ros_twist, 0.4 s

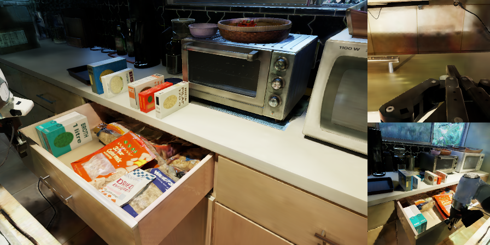R 240 293 171, 5 5 -100, 5 100 5, 1. Camera 31 -589 673, 69 53 -49, 60 -80 -3

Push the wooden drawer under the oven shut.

twist: {linear: {x: 0.009, y: 0.000, z: -0.001}, angular: {x: 0.00, y: 0.00, z: -0.01}}
gripper: {position: 0.001}
